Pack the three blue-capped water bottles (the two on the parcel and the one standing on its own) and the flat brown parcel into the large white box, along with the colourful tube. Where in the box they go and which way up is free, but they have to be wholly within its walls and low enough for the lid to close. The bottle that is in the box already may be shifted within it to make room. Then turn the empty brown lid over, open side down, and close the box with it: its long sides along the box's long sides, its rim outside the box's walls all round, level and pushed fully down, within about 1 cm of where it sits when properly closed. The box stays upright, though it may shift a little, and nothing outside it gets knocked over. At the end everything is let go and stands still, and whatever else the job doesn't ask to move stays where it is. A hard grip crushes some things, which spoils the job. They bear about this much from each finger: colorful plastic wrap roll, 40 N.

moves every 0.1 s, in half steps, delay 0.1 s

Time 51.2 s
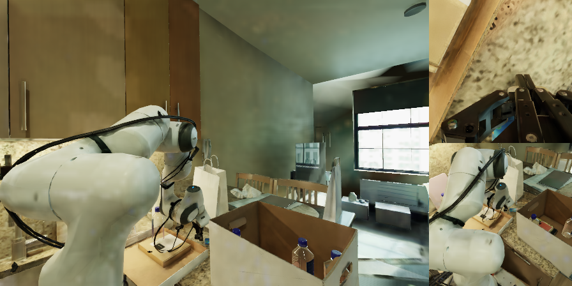C500 R477634492506591540512460591000e456492399

R498466481500500500540
R505436465500500500540
R514414447498500499534
R536412437499500497524
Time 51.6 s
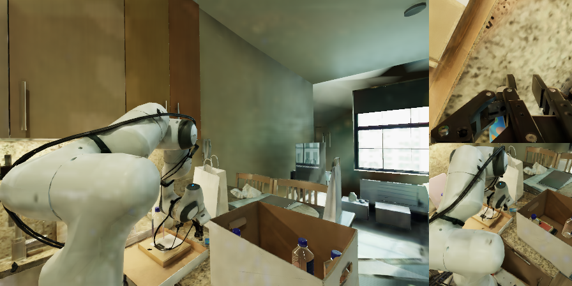C500 R478628491506591540512459590031e457487397

R552420431498500495515
R558438432499498493506
R556456440497496492500
R549470450497496492500
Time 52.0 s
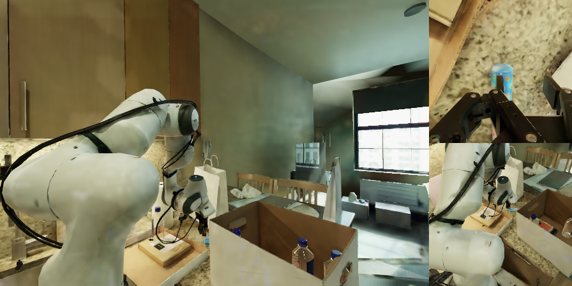C500 R486618484509591540514459590046e459478392

R540478461499496493500
R534484469499496493500
R529486476501494494500
R523488480501494494500
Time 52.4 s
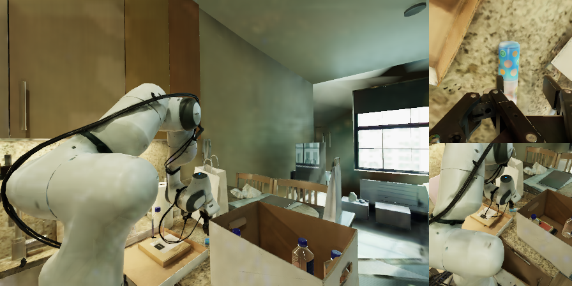C500 R491616480510592539513460591046e461475390

R521490483501494494500
R520490485501496494500
R520488485501496494500
R522488486501496494500
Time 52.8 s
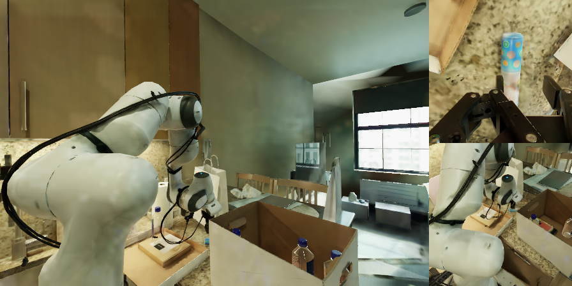C500 R493615478511592538513461591046e462474389

R520488485503496495500
R517490488503496495500
R511492490503496495500
R507494494503494495500
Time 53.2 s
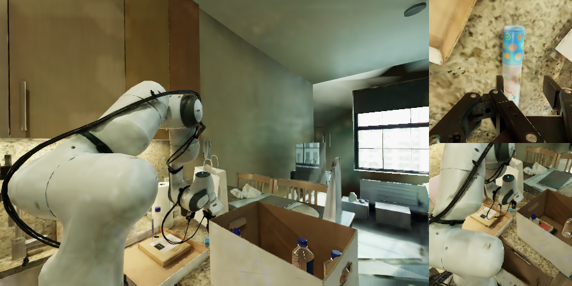C500 R496615477512592538513461591046e462473388

R504494495503494495500
R504494495503494495500
R504494495503496495500
R504494495
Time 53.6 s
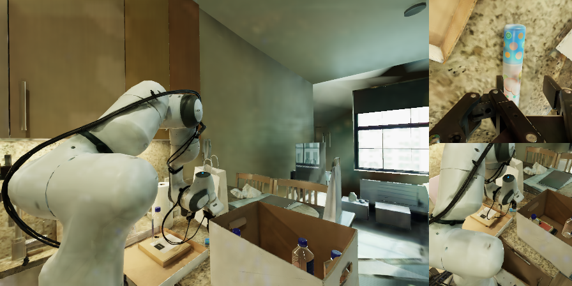C500 R496615477512592538511460591046e462473388

R503494497
R501496498
hold
hold
